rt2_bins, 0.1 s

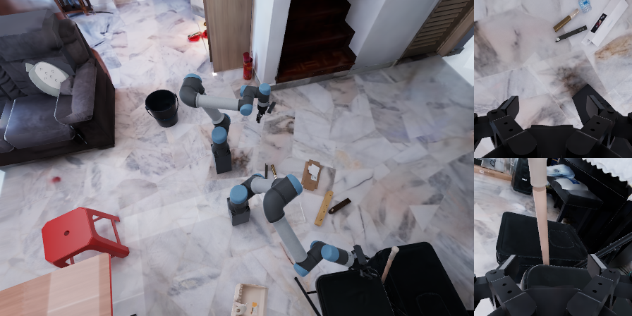R 542 -878 590, 80 -45 -41, -32 -88 34, 85. L 328 243 600, 0 0 -100, -69 -72 0, 85. Camera -175 -786 1945, 15 48 -86, 96 -29 0

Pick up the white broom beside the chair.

0 132 127 126 128 127 127 0 129 124 126 126 128 125 0
